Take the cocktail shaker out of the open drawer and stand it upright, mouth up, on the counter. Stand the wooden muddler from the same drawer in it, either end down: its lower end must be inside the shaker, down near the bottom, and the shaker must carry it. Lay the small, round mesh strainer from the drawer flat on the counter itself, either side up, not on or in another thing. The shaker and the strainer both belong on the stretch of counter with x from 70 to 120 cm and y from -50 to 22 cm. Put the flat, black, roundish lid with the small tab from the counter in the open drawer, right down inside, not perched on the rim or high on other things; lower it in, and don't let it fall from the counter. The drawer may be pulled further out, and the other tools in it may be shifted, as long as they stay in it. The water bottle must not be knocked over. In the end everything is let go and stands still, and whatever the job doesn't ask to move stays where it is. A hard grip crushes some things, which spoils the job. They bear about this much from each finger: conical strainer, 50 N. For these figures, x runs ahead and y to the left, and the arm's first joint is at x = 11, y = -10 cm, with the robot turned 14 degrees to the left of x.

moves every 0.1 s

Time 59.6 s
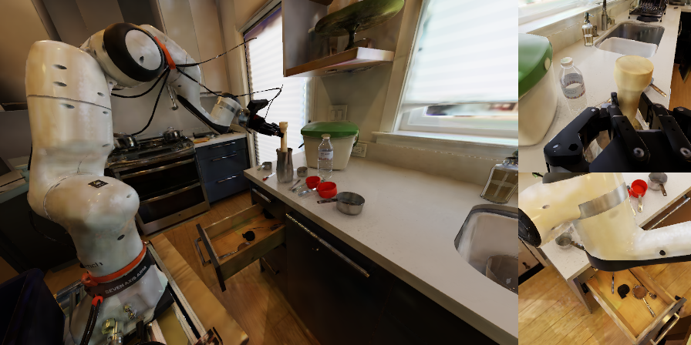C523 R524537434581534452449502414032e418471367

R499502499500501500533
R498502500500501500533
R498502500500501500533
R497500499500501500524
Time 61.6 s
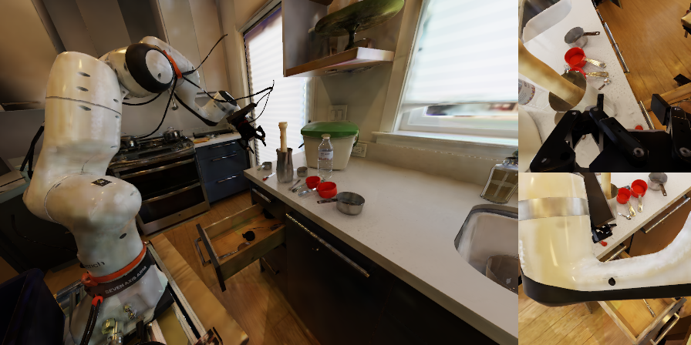C523 R495552437548560436413541473064e417477375

R468513481515524499500
R467514479515524499500
R467515478516523499500
R467517476517522498500
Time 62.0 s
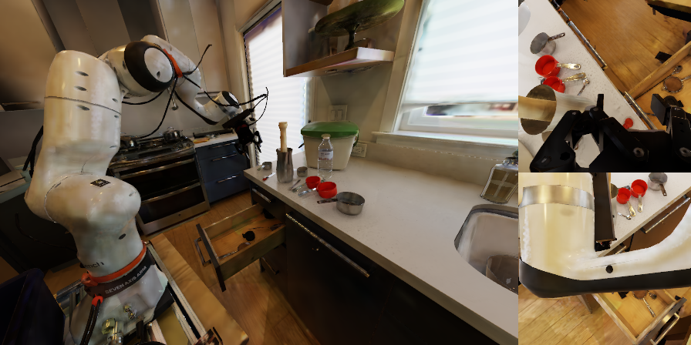C523 R487561435532571437411545506064e418476374

R466517475517522498500
R465519473517522498500
R464521471517521498500
R464525470517521498500
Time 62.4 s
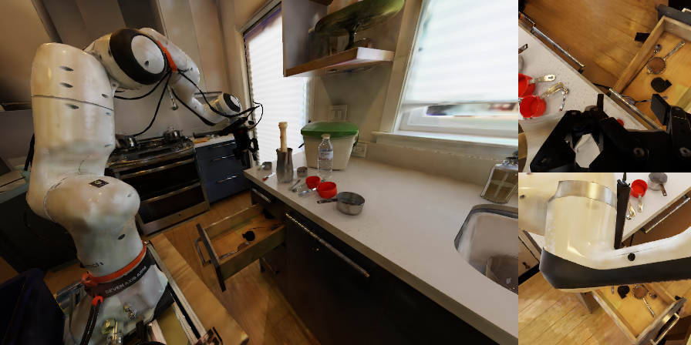C523 R482568433522580444416545530064e418473369

R463528468517521498500
R463531466517520499500
R463532465516519499500
R468524468513515500500
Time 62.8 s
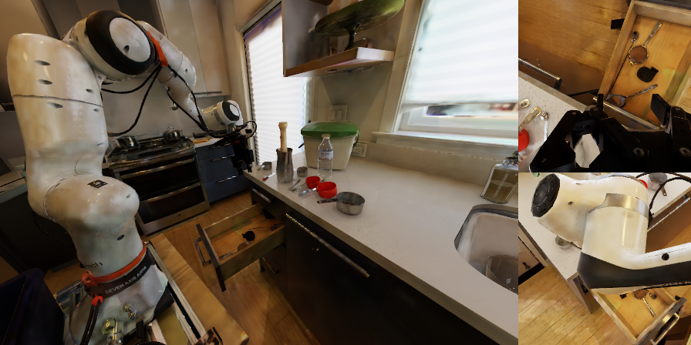C523 R474581428513589456428539557064e416468361

R469525468511514500500
R470527469511513500500
R470531469511513500500
R471535467510512500500
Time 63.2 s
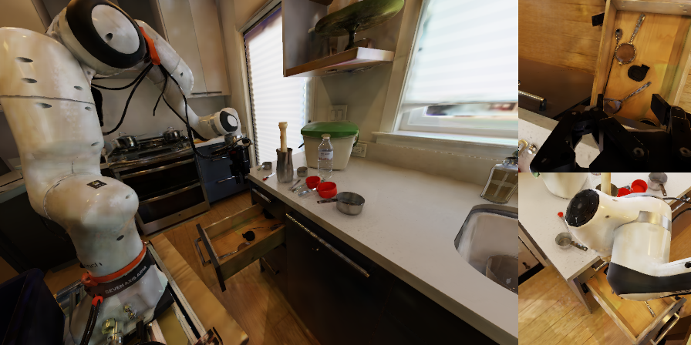C523 R469592424509593465438533571064e415466357

R472536467510511500500
R473536467509511500500
R476525471507508500500
R477525472507508500500
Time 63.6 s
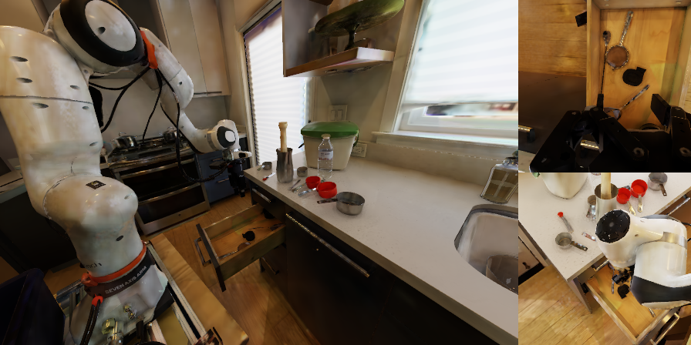C523 R465605418507596472447527580064e415465356

R477526473507508500500
R476531471508509500500
R478525473506507501500
R479528474505506501500
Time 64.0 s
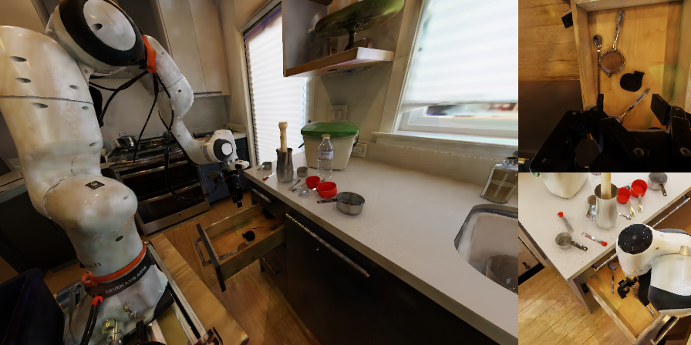C523 R462613414506598479454522586064e416465356

R480532475505506501500
R480538475505507501500
R482533477504505501500
R483535477503504501500
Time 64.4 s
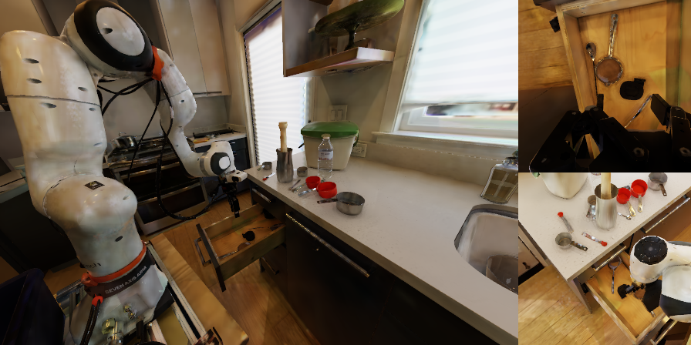C523 R458625409505599486461515591064e418468360

R484536478502503501500
R484540477502503501500
R486533479
R486536479
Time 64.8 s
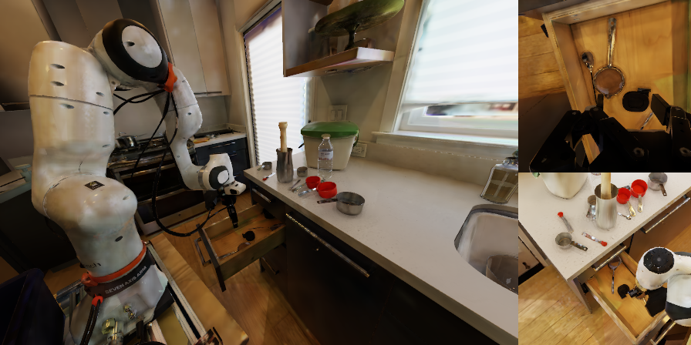C523 R456636406504599489465512593064e422473367

R487538479
R487540479499499500500
R487534481
R488531483
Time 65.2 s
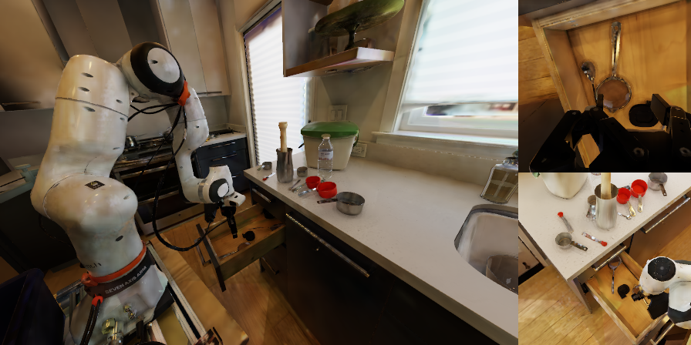C523 R454647402504599490467511594064e426480375

R489526486498497500500
R491522488498497500500
R493519490498497500500
R494516492498497500500
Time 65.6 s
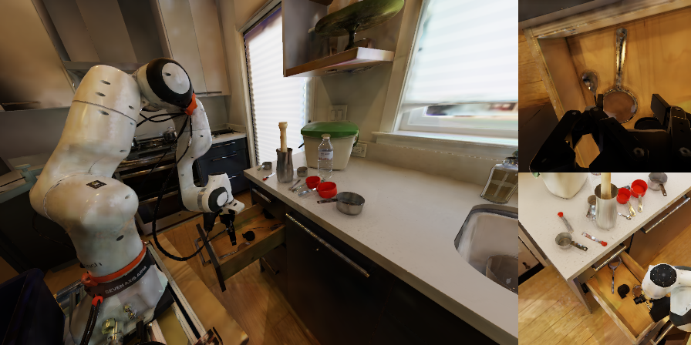C523 R453654399504599490467511594064e427486381

R494512493498497500500
R495510493498497500500
R495508494498497500500
R495507494498497500500
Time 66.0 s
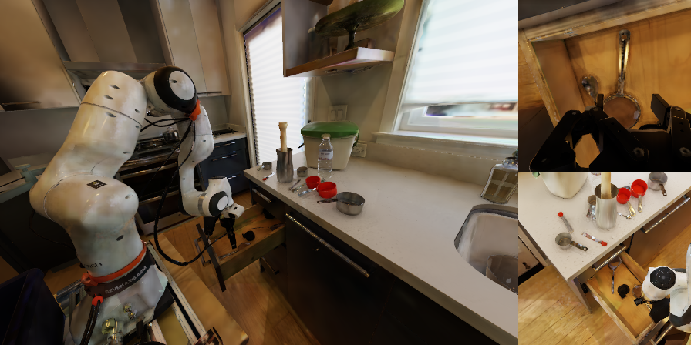C523 R452658398504599490467511594064e429489384

R494507494498497500500
R494505494498497500500
R495502495498498500500
R496499495
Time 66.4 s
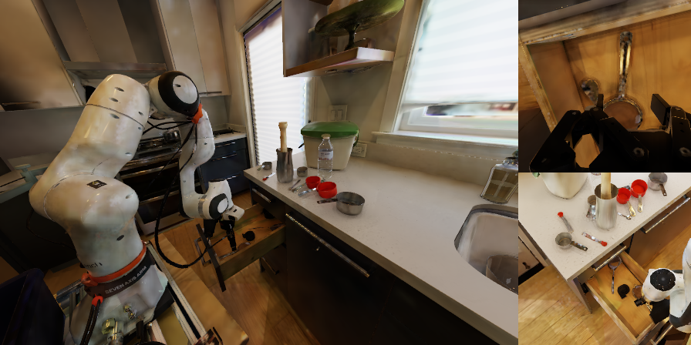C523 R452661397504599490467511594064e429492386

R496497496
R496496496498497500500
R496496496498497500500
R495496496498498500500
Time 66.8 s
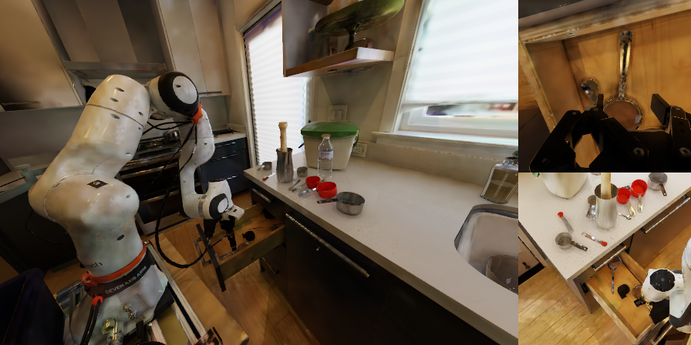C523 R452661398505599490466511593064e428492386

R496497495
R496497494
R497497494
R498497496
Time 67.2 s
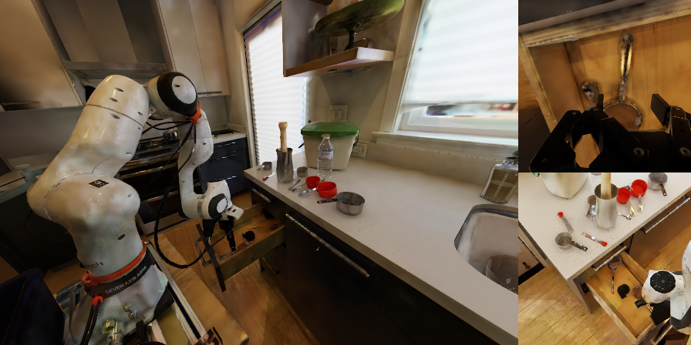C523 R451661397505599489465512593064e427492387

R499497498
R500496499
R500496500
R500496501
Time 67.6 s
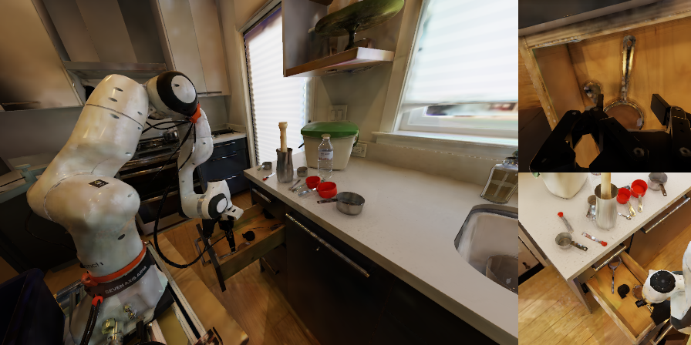C523 R451660396505599488465513593064e427492387

R500497501
hold
hold
hold
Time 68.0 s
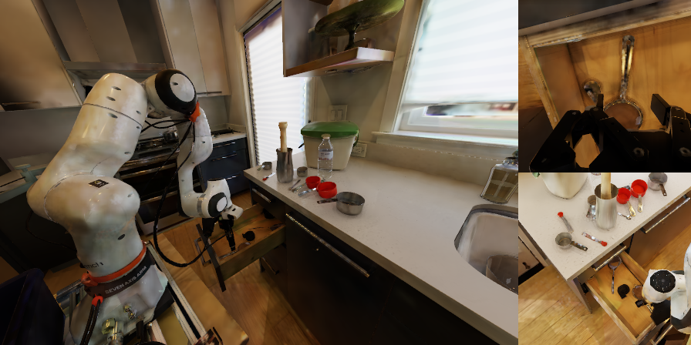C523 R451660396505599488465513593064e427491386

hold
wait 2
R500504500501500501466
R500506500501500501466
R499509500502500501469
